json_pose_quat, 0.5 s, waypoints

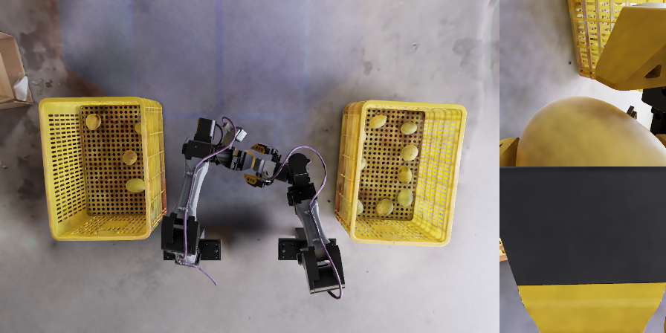R 334 -3 300, 25 91 -34, 96 -27 -1, 82. L 343 9 290, -20 -81 -54, -13 -53 84, 62. Camera 489 -1 1500, -14 0 -99, 0 -100 0
{"right": {"position": [0.334, -0.003, 0.300], "rotation": [0.350, -0.652, -0.495, -0.455], "gripper": 0.082}, "left": {"position": [0.343, 0.009, 0.290], "rotation": [0.475, 0.872, -0.106, -0.059], "gripper": 0.062}}

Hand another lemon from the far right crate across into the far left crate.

{"right": {"position": [0.283, -0.184, 0.320], "rotation": [0.272, -0.843, -0.327, -0.330], "gripper": 0.083}, "left": {"position": [0.374, 0.202, 0.332], "rotation": [0.359, 0.926, -0.101, 0.062], "gripper": 0.056}}
